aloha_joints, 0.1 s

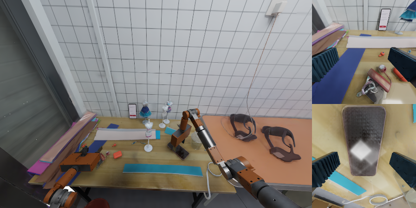R joints 147 -91 -113 -58 21 112 -21, 536 -177 58, 0 1 -100, 67 -74 -1, 88. L joints -65 -89 102 -130 22 39 -18, 466 399 109, 93 2 -37, 2 -100 1, 88. Torso joints 141. Base. Camera 56 -1 739, 83 -1 -56, 0 -100 2
[-1.142, -1.555, 1.783, -2.266, 0.378, 0.678, -0.319, 1.00, 2.574, -1.581, -1.966, -1.014, 0.362, 1.958, -0.367, 1.00, 0.141, 0.000, 0.000, 0.000]

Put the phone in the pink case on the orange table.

[-1.142, -1.555, 1.783, -2.266, 0.378, 0.678, -0.319, 1.00, 2.586, -1.588, -1.972, -0.995, 0.359, 1.958, -0.373, 1.00, 0.141, 0.000, 0.000, 0.000]
